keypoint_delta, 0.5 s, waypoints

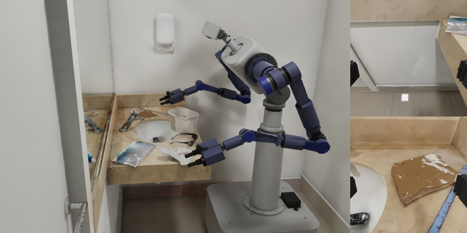R -89 696 2203, -94 34 -10, -11 -1 99, 82. L 62 703 1361, -93 36 -11, -11 1 99, 82. Camera 794, 0 34 94, 100 0 0

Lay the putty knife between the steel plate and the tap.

R482492476525535488507530485 L500500499
